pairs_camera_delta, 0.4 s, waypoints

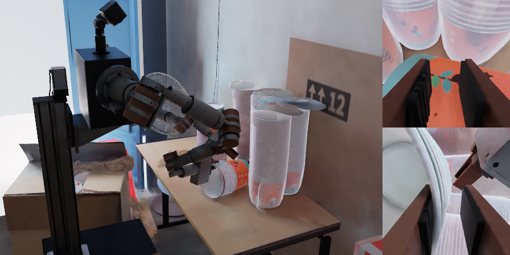R 111 171 1923, 62 -7 78, 15 -97 -21, 19. L 210 136 2006, 75 65 -10, -38 31 -87, 20. Camera 992, 0 -94 -34

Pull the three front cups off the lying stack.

R: position x=-1 y=+0 z=+0 grip=-11 | L: grip=-2
